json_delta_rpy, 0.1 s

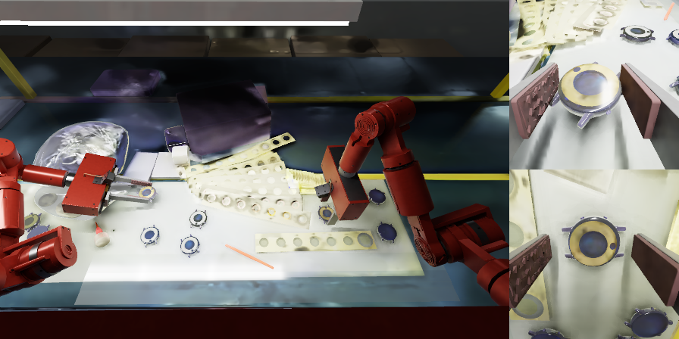R 446 -208 35, 0 0 -100, 100 7 0, 66. L 503 303 44, 7 -91 -42, -100 -7 -1, 48. Base. Head 0 50. Camera 112 0 617, 64 -1 -77, -1 -100 0

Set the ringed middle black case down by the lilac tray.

{"right": {"position": {"x": 1.0, "y": 0.5, "z": -0.5}, "rotation": {"roll": 0.1, "pitch": -0.1, "yaw": 0.0}}, "left": {"position": {"x": -0.1, "y": 0.2, "z": -2.5}, "grip": 0.44}}
